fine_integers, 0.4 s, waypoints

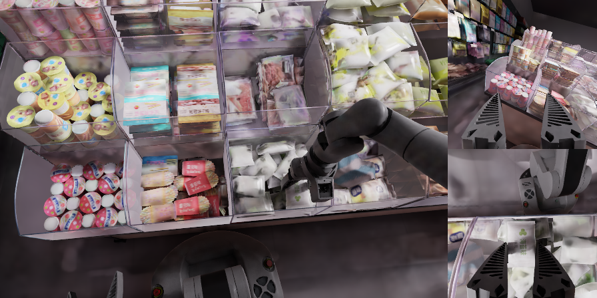R 362 -314 128, -4 2 -100, 16 99 1, 75. L 215 271 231, 93 2 -36, 14 -94 30, 119. Base. Camera 196 -15 948, 38 -12 -92, -23 -97 3
36171,-31413,12844,-2488,-30898,-216,7519,21456,27076,23106,24178,4269,16748,11898,0,0,0

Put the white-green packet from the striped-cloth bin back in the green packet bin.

36081,-31802,12444,-2449,-30953,-139,8772,21465,27081,23075,24183,4275,16740,11898,0,0,10
